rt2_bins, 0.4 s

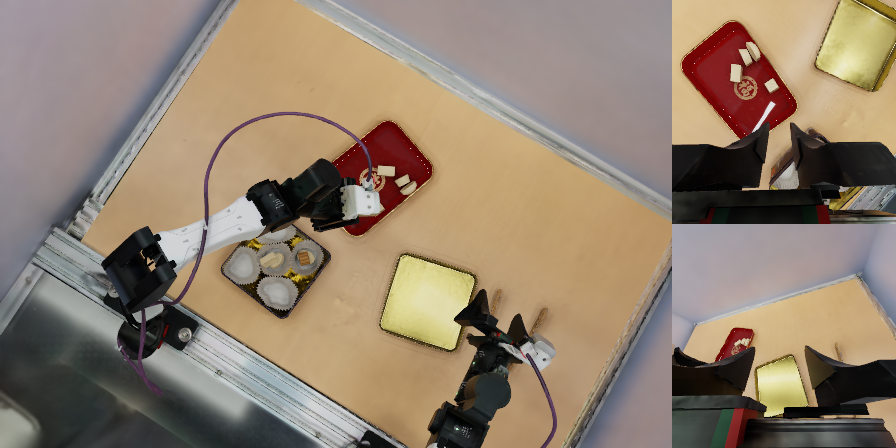R 361 -277 235, 98 6 -20, -2 -94 -34, 81. L 382 64 111, 39 -56 -73, -80 -59 3, 35. Camera 183 -42 1485, 12 8 -99, 52 -85 0

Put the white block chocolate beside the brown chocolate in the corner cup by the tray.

0 128 128 128 128 128 128 0 166 121 128 127 124 115 145
